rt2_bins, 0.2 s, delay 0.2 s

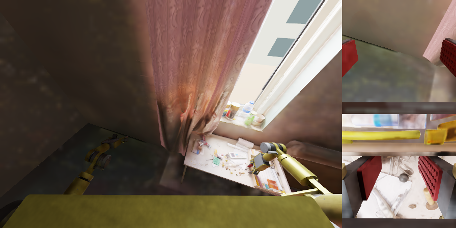R 385 -655 21, 1 0 -100, -96 29 -1, 42. L 575 408 188, 76 -2 -65, 0 -100 2, 83. Base. Camera 58 0 973, 71 0 -70, 0 -100 1

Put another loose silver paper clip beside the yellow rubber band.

0 128 128 127 128 128 128 121 128 128 128 128 128 128 0 128 128 128
